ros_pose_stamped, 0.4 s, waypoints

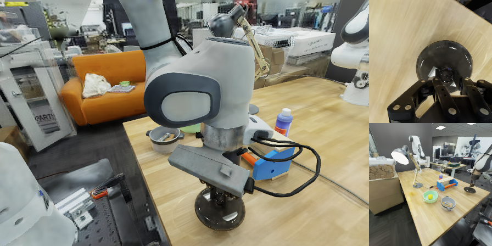R 376 -120 78, 1 0 -100, -37 93 0, 30. Camera 161 -336 451, 45 75 -49, 84 -53 -5
pose: {position: {x: 0.3757, y: -0.1205, z: 0.0781}, orientation: {x: -0.186, y: 0.982, z: -0.002, w: 0.002}}
gripper: {position: 0.0303}

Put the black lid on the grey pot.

pose: {position: {x: 0.3874, y: 0.0502, z: 0.1039}, orientation: {x: -0.174, y: 0.985, z: -0.002, w: -0.003}}
gripper: {position: 0.0000}
